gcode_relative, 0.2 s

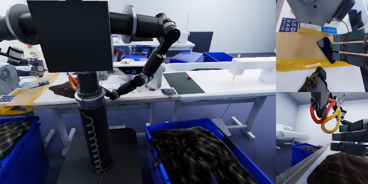R 225 174 126, -73 68 -3, -61 -63 48, 35, tips -107 -56 137, -126 -132 128, -81 -125 126, -52 -136 120. L 464 528 107, -25 10 -96, 75 64 -14, 48, tips -110 62 134, -112 117 134, -87 136 134, -65 157 127. Camera -812 -185 621, 87 -10 -49, -11 -99 0

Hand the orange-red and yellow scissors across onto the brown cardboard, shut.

T1 G91 G1 X0.0 Y0.0 Z0.0 A0.0 B0.0 C0.0 S32.5
T2 G91 G1 X-6.5 Y-19.8 Z11.1 A0.3 B1.4 C-3.0 S47.6
